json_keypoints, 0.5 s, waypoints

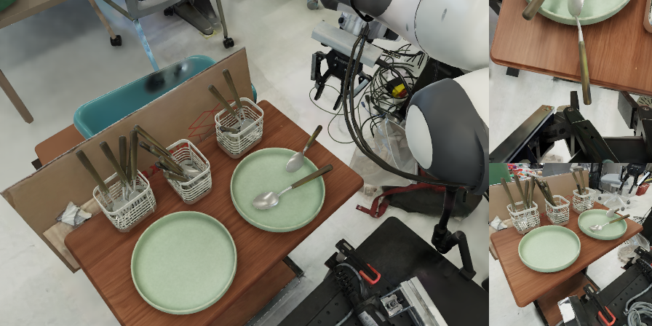R 610 -304 107, -8 39 -92, 97 25 3, 46. Camera 236 252 822, 42 -35 -84, -64 -77 0
{"arm": {"points": [619.3, -351.3, 217.5, 578.3, -312.8, 106.5, 641.6, -296.1, 108.3]}}

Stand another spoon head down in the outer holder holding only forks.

{"arm": {"points": [626.8, -347.6, 173.5, 582.3, -320.5, 60.6, 643.1, -298.2, 60.6]}}
